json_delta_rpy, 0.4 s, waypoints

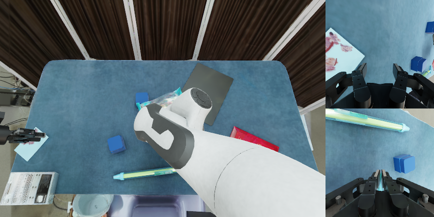R 390 23 129, -12 43 -89, -19 87 45, 6. L 375 519 69, 14 -65 -74, 16 -73 67, 54. Camera 223 -23 831, 38 1 -92, 5 -100 1

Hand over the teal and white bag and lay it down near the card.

{"right": {"position": {"x": 2.1, "y": -7.0, "z": 7.3}, "rotation": {"roll": -0.1, "pitch": 0.0, "yaw": 12.4}, "grip": 0.00}, "left": {"position": {"x": -3.1, "y": 11.5, "z": -30.1}, "rotation": {"roll": 0.0, "pitch": -0.1, "yaw": 0.1}}}
